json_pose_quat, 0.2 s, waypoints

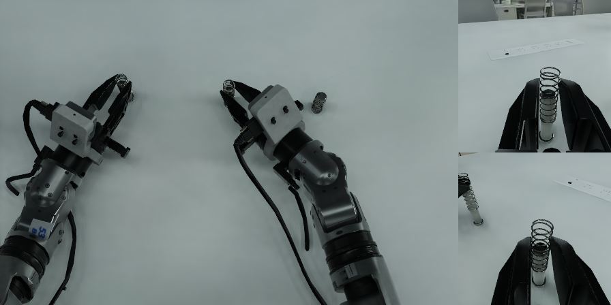R 378 -4 65, 67 71 -22, 72 -69 -2, 15. L 379 143 68, 89 -46 -2, -46 -89 1, 15. Camera 111 -13 969, 20 1 -98, 5 -100 0
{"right": {"position": [0.378, -0.004, 0.065], "rotation": [0.252, -0.721, -0.301, -0.571], "gripper": 0.015}, "left": {"position": [0.379, 0.143, 0.068], "rotation": [0.171, 0.695, -0.166, 0.678], "gripper": 0.015}}

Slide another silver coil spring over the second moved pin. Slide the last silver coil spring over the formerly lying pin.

{"right": {"position": [0.378, -0.005, 0.045], "rotation": [0.251, -0.721, -0.303, -0.571], "gripper": 0.009}, "left": {"position": [0.379, 0.146, 0.049], "rotation": [0.165, 0.695, -0.169, 0.679], "gripper": 0.009}}
